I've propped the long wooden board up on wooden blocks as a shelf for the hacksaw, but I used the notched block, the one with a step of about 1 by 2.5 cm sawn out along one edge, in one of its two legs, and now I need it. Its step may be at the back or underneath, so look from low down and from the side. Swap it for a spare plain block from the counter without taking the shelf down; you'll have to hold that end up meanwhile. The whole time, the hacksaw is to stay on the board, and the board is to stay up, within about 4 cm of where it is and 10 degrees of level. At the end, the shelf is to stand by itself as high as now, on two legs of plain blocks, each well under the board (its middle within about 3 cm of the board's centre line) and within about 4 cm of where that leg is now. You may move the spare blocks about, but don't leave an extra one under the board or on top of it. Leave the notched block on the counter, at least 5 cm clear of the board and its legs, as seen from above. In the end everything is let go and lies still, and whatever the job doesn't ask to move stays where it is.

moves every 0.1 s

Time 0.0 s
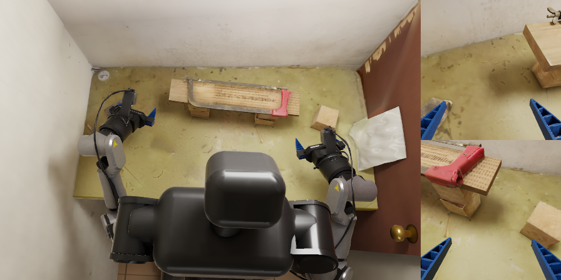C573 R594777337482561578597499523101e591760225 L438778368526560575595498469101e432767262

L502501500500500499500e500500500
L509503501499502495500e500500500
L519506501498503489500e499500500
L527506502498504485500e499500500
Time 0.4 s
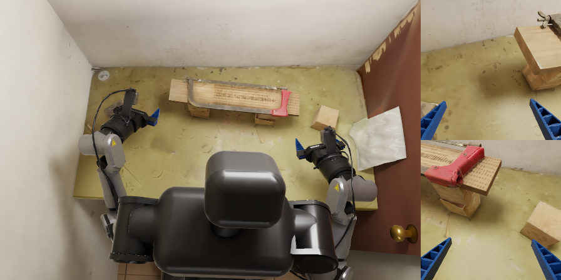C573 R594777337482561578597499523101e591760225 L444779369535558574593487466101e432767262

L533506501497504481500e499499500
L535506499495504477500e498499500
L535505499494503473500e498499500
L533502499493502471500e498499500
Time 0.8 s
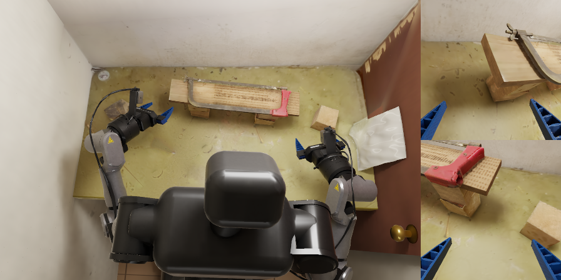C573 R594777337482561578597499523101e591760225 L459781369557546568581453464101e431767262

L529499499491500469500e497499500
L523496501490498468500e497499500
L516496503490497468500e498499499
L508496504489495469500e498499499
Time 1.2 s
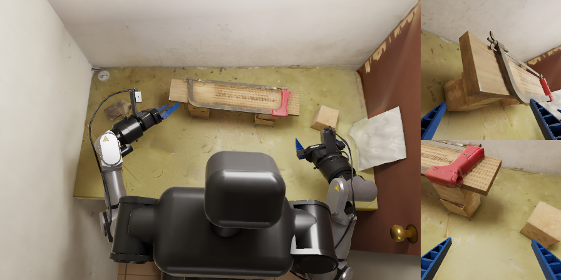C573 R594777337482561578597499523101e591760225 L468778370572524565550417474101e430767262

L501497506488494471500e498499499
L495498508489493473500e498499500
L491500509490493475500e498499500
L489502508490493479500e498499499
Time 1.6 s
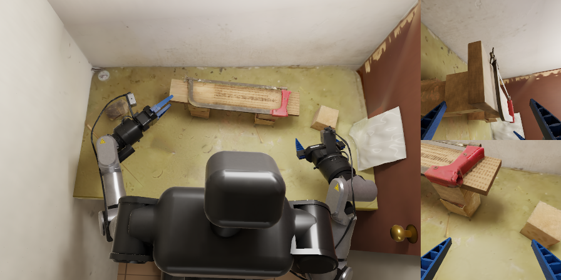C573 R594777337482561578597499523101e591760225 L466777373571506570516402492101e430766262

L488504507491494483500e498499499
L490504505494495488500e499500499
L493504503496497493500e500500499
L497502501498499497500e500500500
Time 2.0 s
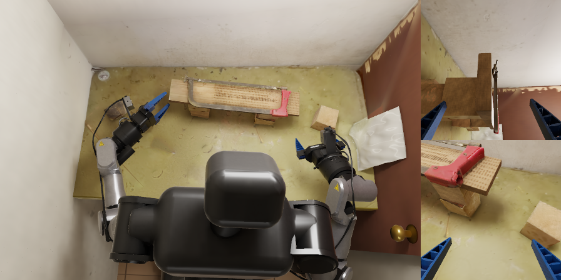C573 R594777337482561578597499523101e591760225 L462778375567501574502400500101e429766262

hold
hold
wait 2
R494501503501498501500e500500500
R477502509503494505500e500501501
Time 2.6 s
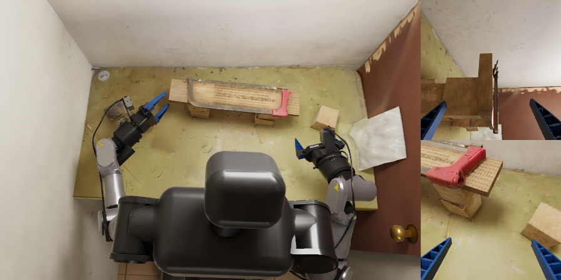C573 R592777338480559578597500525101e591760225 L462778375567501574501400500101e429766262

R455504516506490510500e500501502
R437506519508487514500e499502503
R425508517508486518500e499502503
R422509513507488520500e499502503
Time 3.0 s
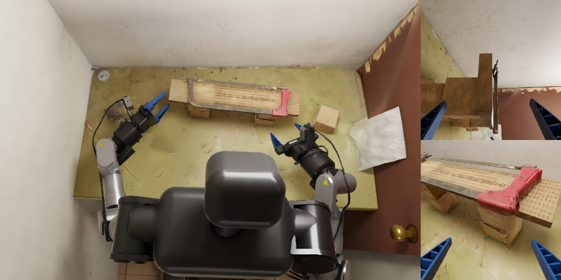C573 R566778345456543579589516542101e591760226 L462778375567501574501400500101e429766262

R424510507506490520500e499502503
R430513500504493520500e499501502
R440516496500496518500e499501501
R451518493498498514500e499501501
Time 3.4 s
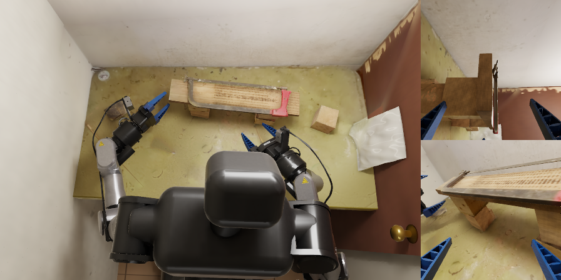C573 R540783346441525577579536550101e590761227 L462778375567501574501400500101e429766262

R464515492498499510500e499501500
R479511493498500506500e500500500
R492506497e500500500
R498502499
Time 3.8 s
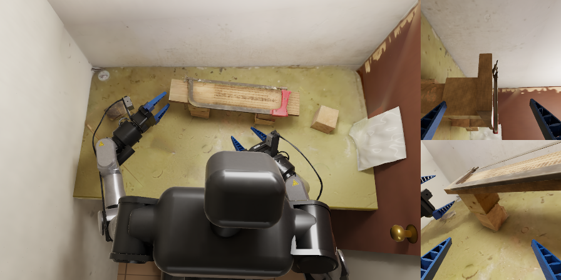C573 R533786344439521576576542549101e590761227 L462778375567501574501400500101e429766262

hold
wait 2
R497499501e500501502
R490496505502500502500e500503506
R481490511504499505500e500505513
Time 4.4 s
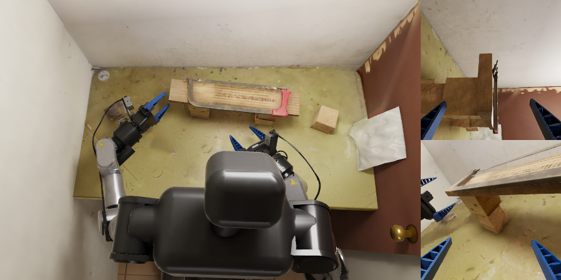C573 R530785346439519577575543550101e590762229 L462778375567501574501400500101e429766262

R472488514504499507500e500507520
R465486516505499507500e500508525
R458486516506499508500e499509530
R455489516505499507500e498508535
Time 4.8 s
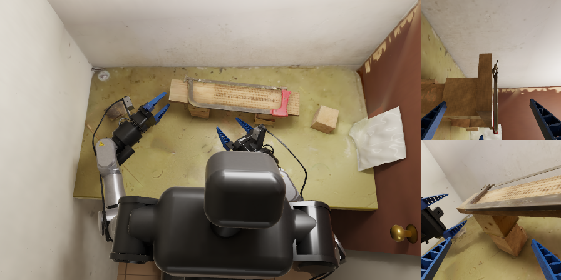C573 R516780352437506578571547553101e589765239 L462778375567501574501400500101e429766262

R453496513503499505500e498507539
R453501511502499502500e498505541
R454509508500499500500e498502544
R458516505501499494500e497500545
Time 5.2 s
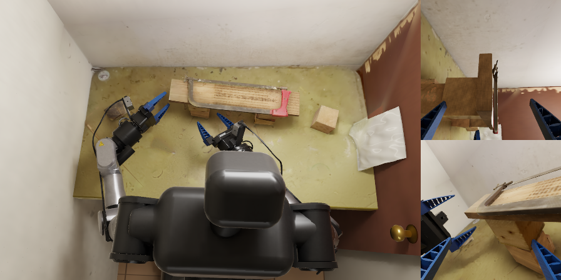C573 R499782357438504578570547553101e588767255 L462778375567501574501400500101e429766262

R465524503500500491500e495498542
R473530502500501488500e494495541
R482534502502501484500e495493540
R492534503503502482500e495491538
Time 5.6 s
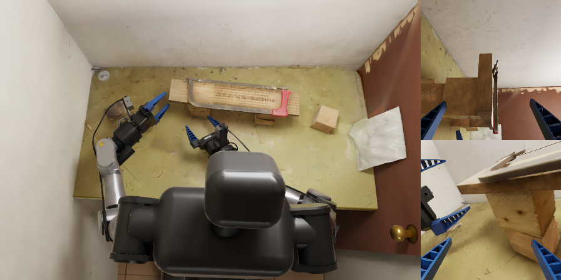C573 R490795358442514580580532551101e586765271 L462778375567501574501400500101e429766262

R502533506503502481500e496490534
R508529507504502482500e496489530
R514524510505503483500e496490526
R515519509504502485500e497491520
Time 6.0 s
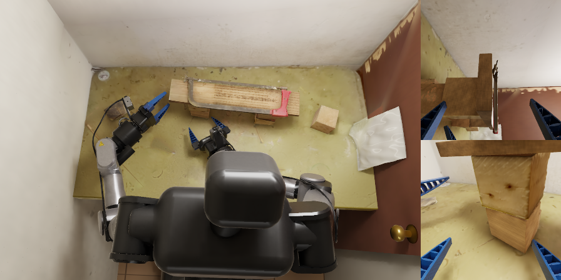C573 R494806361451523584587509549101e584761282 L462778375567501574501400500101e429766262

R513513508503502489500e498493515
R509507506503502493500e498496509
R503503503501500497500e499498504
hold
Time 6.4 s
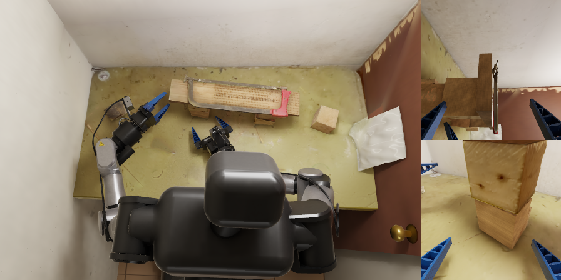C573 R497809363454525585588500548101e584759285 L462778375567501574501400500101e429766262

hold
hold
hold
L504500503500500500460
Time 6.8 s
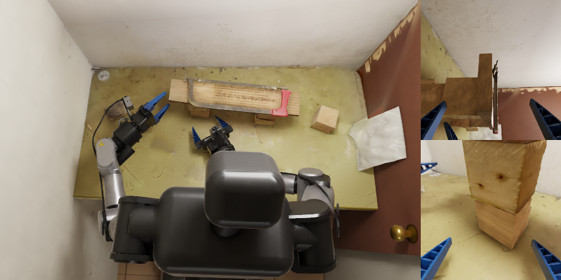C573 R497809363454525585588500548101e584759286 L462778375567501574501400500095e429766262

L507500507500500500460
L513500513500500500466
L515501515500500500485
L515500513500500500495
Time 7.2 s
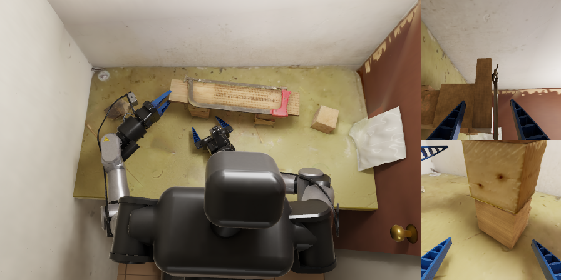C573 R497809363454525585588500548101e584759286 L466778380567501574501400500054e431766266

L510501509
L509501507
L508501507
L508501506
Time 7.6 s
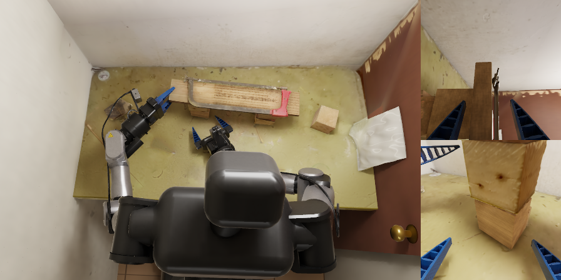C573 R497809363454525585588500548101e584759286 L470778383567501574501400500054e432767269

L506501505e497498504
L506501505e496498504
L505501504
L505501504
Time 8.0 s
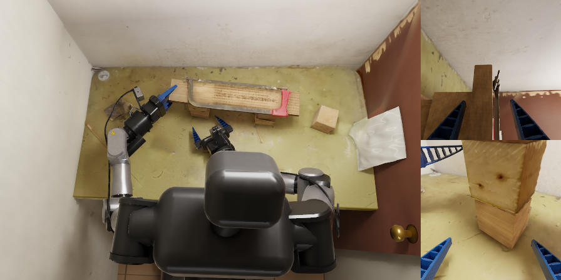C573 R497809363454525585588500548101e584759286 L471778385567501574501400500054e432766270

L504501504
L504501503
L503501501
L502501500
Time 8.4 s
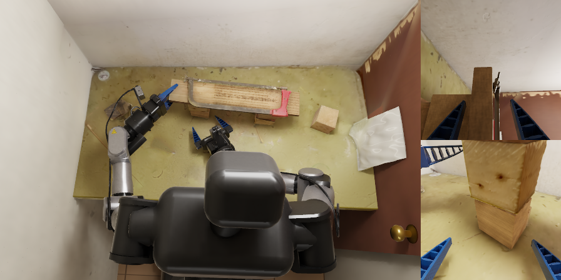C573 R497809363454525585588500548101e584759286 L472778386567501574501400500054e432766271

hold
hold
hold
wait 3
R500500501500501500500 L500500500500500500460
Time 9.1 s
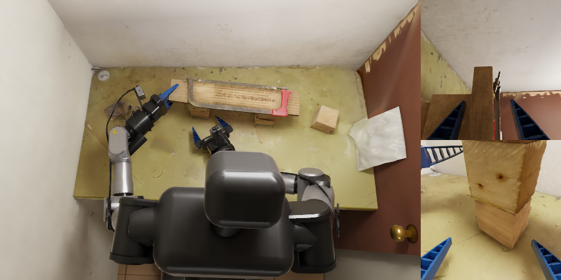C573 R497809363454525585588500548101e584759286 L472778386567501574501400500047e432766271

R500500503500502500500 L500500500500500500460
R498501506501504500500 L500500500500500500460
R498502508501505500500 L500499500500500500478
R497502510501506500500 L500496500501500501479
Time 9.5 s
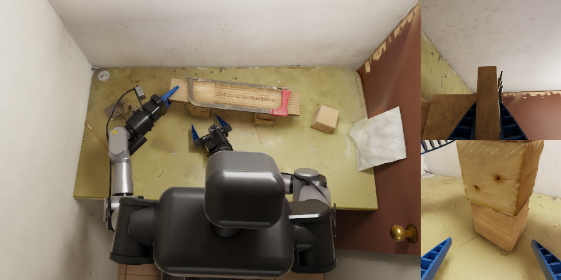C573 R496809366459525588590500543101e580760286 L473778386567501574502400500021e432766271

R497502512501508500500 L500493500501500502479
R497502507500505500500 L500495500
R497502506500503500500 L500495500
R499502509500503500500 L500495500500500501490
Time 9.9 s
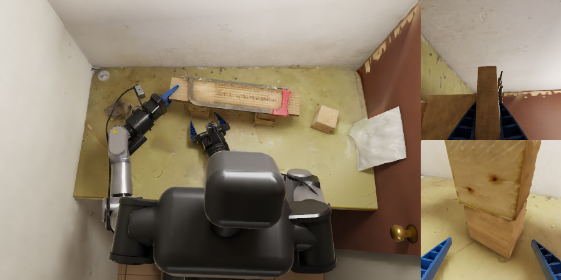C573 R495810369464524590593500537101e574762286 L473776386567502574503400499021e431766271

R497500510500504500500 L500493500e491497498
R497501510500504500500 L500494500500500502490e491496498
R498501507 L500495499
R499500506 L500496499
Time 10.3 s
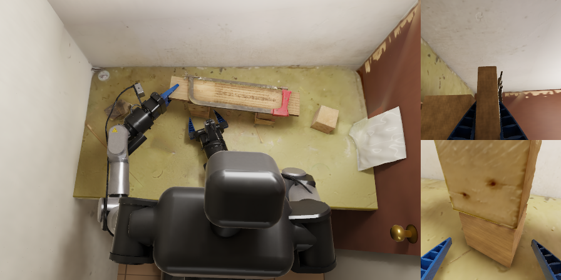C573 R495810373468524592594500533101e570762286 L473774386567503574506400499021e429765270

R498500507 L500498500
R497500507 L500497500
R498500506 L500497500
R498500505500501500500 L500496500500500501490
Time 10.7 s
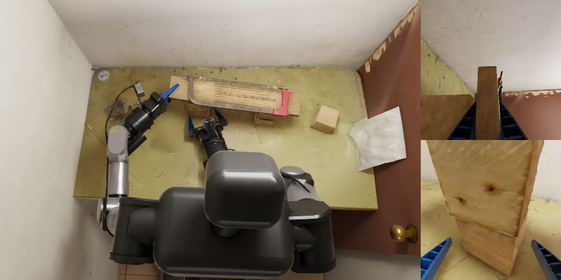C573 R494810375468524592594499533101e569761288 L473773386567504574506400499021e428765270

R498500505 L500496500
R498500504e494496507 L500497500
R498500504e494496507 L499498500
R498500503
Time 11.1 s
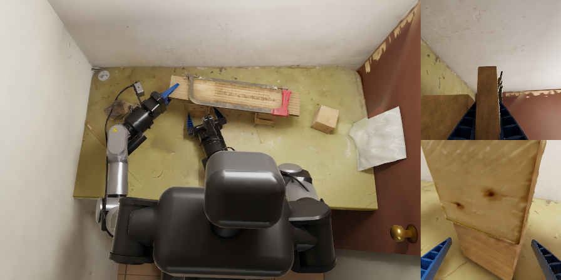C573 R493810377469524592595500532101e567760289 L473773386567504574507400499021e427764270

R498501503
R498501503500501500500
R498500504
R498499504
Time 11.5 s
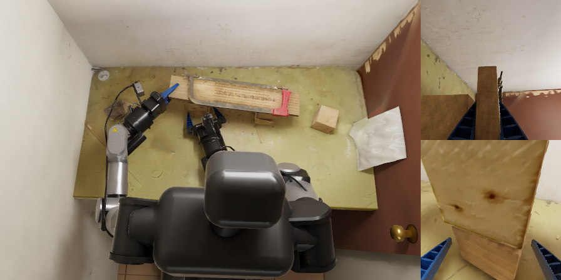C573 R493810378470524592595500531101e565760290 L473772386567504574507400499021e427764270

R498500504
R498500504
R498500504
R499500503
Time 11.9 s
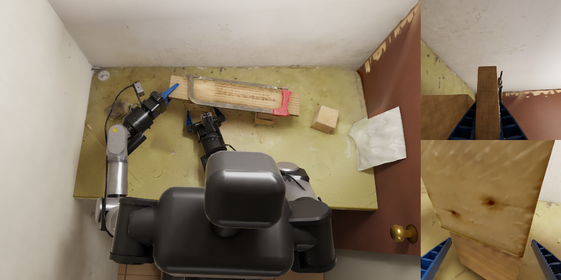C573 R492810380470524592595499531101e564759291 L473772386567504574507400499021e427764270

Re497496505
Re498497505
hold
hold
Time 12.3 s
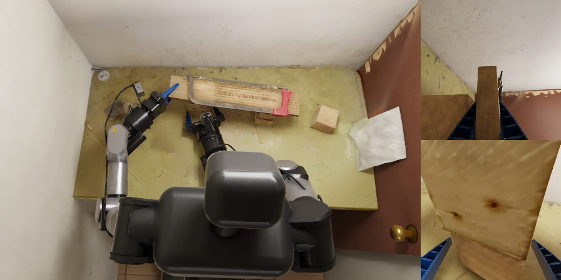C573 R492810380469524592595500532101e564758292 L473772386567504574507400499021e427764270

hold
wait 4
R500500500500500500460
R500500500500500500460
R500500500500500500460
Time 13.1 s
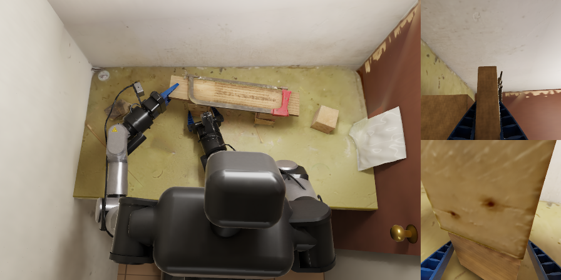C573 R492810380470524592595500531087e564758292 L473772386567504574507400499021e427764270

R499500500500500500460
R499500500500500500460
hold
R501497496
R502495493
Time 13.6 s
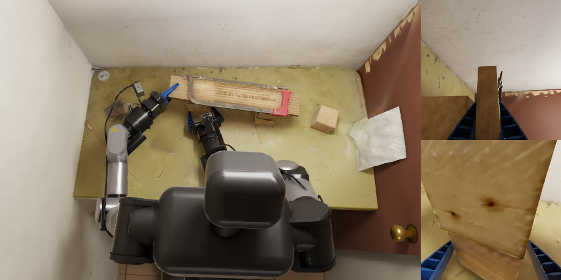C573 R493810379470525592595499531087e564758292 L473772386567504574507400499021e427764270

R501495495
R499496499
R499497501
R499497501
R499497501
R499497501
R499497501
R499497501
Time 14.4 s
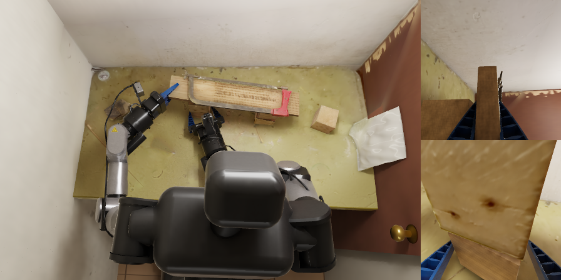C573 R493810378470525592595500531087e566759291 L473772386567504574507400499021e427764270

R499498501
hold
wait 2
R502498495
R505497489
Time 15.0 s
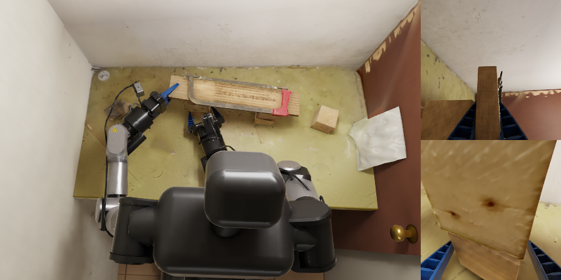C573 R493808377470524592595500531087e567759291 L473772386567504574507400499021e427764270

R506499485
R507501485499498500490
R507502485500496500490
R508503486500496500490
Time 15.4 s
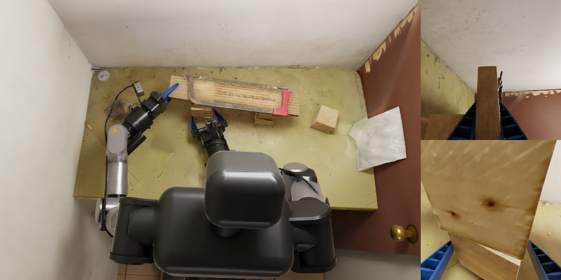C573 R496808372467523592594500534087e573759290 L473772386567504574507400499021e427764270

R506503485499496500490
R506502485499497500490
R506502485500497499490
R507502486500497499490
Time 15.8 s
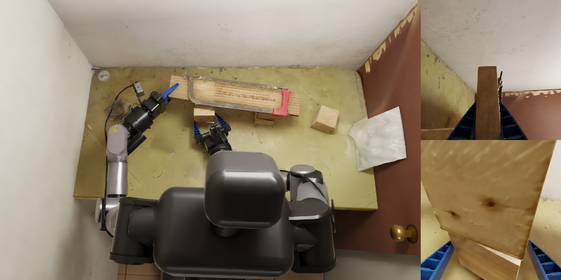C573 R498808367463524590593500538087e579759288 L473772386567504574507400499021e427764270

R508502486500497500490
R509502486499497500490
R508502485499496500490
R508502485499496500490
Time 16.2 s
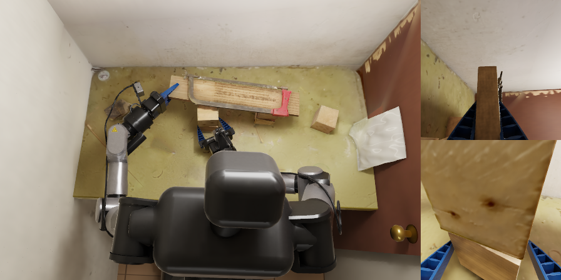C573 R501808362459524588591500542087e585758287 L473772386567504574507400499021e427764270

R508502486500497500490
R509502487500497500490
R510503487499497499490
R511503487499497499490
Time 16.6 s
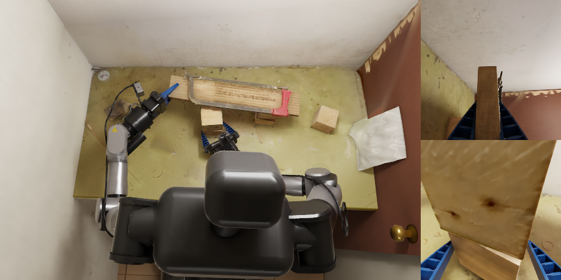C573 R505808357456524587589499545087e591757285 L473772386567504574507400499021e427764270

R510502487499497500490
R511502488499497500490
R511502488500497500490
R511502489500497500490
